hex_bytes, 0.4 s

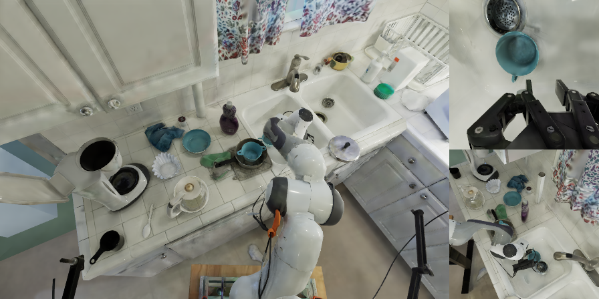R 273 1064 685, -18 95 25, 16 28 -95, 35. Camera 1205, -1 86 51, 100 1 0

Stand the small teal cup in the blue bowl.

8D684F8C67FE7D781C942
